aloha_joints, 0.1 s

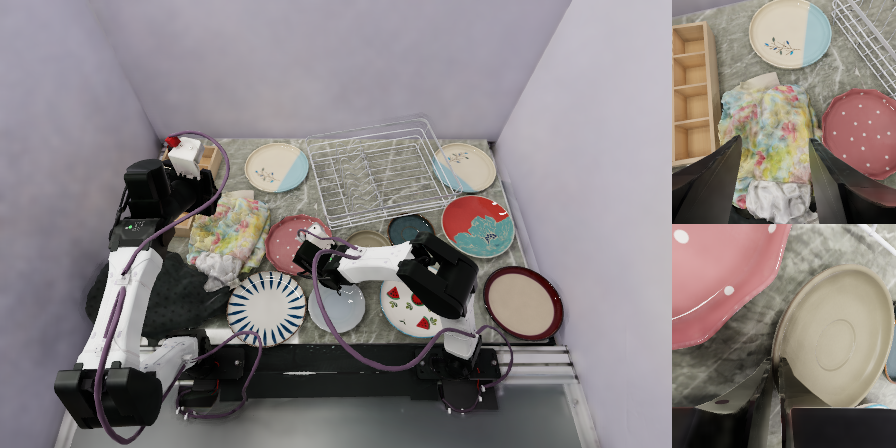R joints 59 112 64 -24 39 11, 268 -42 22, 68 -11 -73, 46 -71 53, 8. L joints 2 59 59 -27 16 8, 326 281 280, 87 -23 -43, -26 -97 0, 54. Camera -174 3 955, 52 -2 -85, -1 -100 2
[0.034, 1.033, 1.032, -0.474, 0.273, 0.139, 0.62, 1.035, 1.961, 1.114, -0.418, 0.688, 0.195, 0.09]

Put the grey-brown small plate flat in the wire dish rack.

[0.034, 1.033, 1.032, -0.474, 0.273, 0.139, 0.62, 1.111, 1.816, 1.193, -0.692, 0.754, 0.294, 0.00]
